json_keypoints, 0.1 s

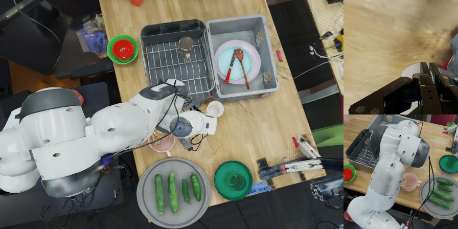R 616 30 122, 38 17 -91, -39 92 1, 6. Camera 442 -86 1114, 3 15 -99, 98 -18 0
{"arm": {"points": [569.6, 9.4, 230.5, 620.7, 17.6, 121.4, 610.5, 41.7, 121.6]}}

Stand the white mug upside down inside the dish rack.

{"arm": {"points": [569.7, 8.3, 228.6, 619.4, 19.2, 119.5, 611.6, 37.8, 119.6]}}
